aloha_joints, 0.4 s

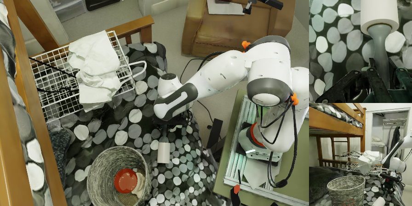R joints -9 18 14 -139 41 143 40, 434 118 107, -16 45 -88, 95 31 -1, 23. Camera 375 421 1291, 13 -34 -93, -94 -35 0
[-0.152, 0.321, 0.240, -2.419, 0.711, 2.499, 0.701, 0.26]

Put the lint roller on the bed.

[-0.155, 0.398, 0.244, -2.400, 0.745, 2.553, 0.648, 0.00]
